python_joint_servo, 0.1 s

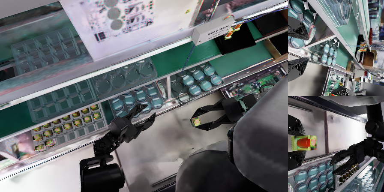R joints 53 -71 -13 -154 -25 18 31, 178 -55 204, 9 83 -55, 100 -7 5, 31. L joints 32 25 8 -137 7 25 -60, 295 90 171, 33 -87 -37, -93 -37 5, 42. Camera 163 171 852, 28 -11 -95, -38 -93 0
right.servo_j([0.924, -1.243, -0.230, -2.695, -0.439, 0.312, 0.544])
right.gripper.move(0.031)
left.servo_j([0.554, 0.444, 0.142, -2.390, 0.126, 0.435, -1.051])
left.gripper.move(0.042)

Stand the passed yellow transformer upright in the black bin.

right.gripper.move(0.018)
left.servo_j([0.570, 0.428, 0.349, -2.170, 0.219, 0.398, -0.920])
